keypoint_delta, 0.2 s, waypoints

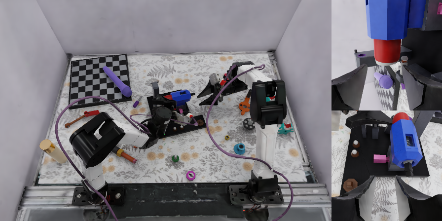R 136 855 568, -96 23 -17, -21 -14 97, 32. L -36 858 559, 25 32 91, 11 93 -35, 60. Camera 963, -2 86 51, 100 2 0

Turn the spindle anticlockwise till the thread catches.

R500500500501501495499500504 L504494486520504490518497496
